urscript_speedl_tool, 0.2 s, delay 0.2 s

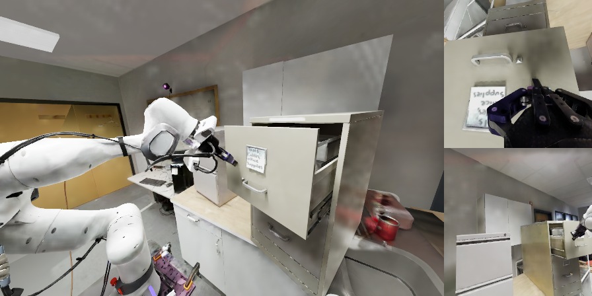R 39 182 503, 69 65 31, -42 1 91, 0. Camera 781, -1 23 97, 100 5 0

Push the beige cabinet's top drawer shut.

speedl(in_tool([-0.068, 0.023, 0.078, 0.00, 0.00, 0.00]), a=5)
rq_move(254)
